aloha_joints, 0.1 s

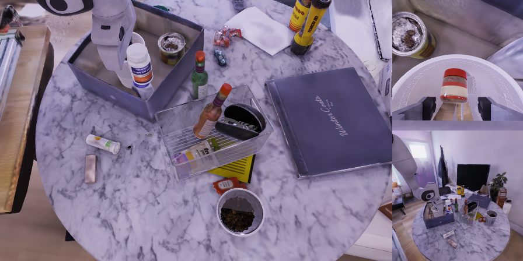R joints 23 20 -7 -146 10 166 62, 436 110 116, 1 0 -100, -17 -99 0, 53. Camera 593 -433 670, 3 45 -89, 100 -7 0
[0.401, 0.347, -0.123, -2.542, 0.172, 2.892, 1.075, 0.68]

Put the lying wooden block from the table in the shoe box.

[0.400, 0.344, -0.123, -2.543, 0.171, 2.879, 1.074, 0.68]
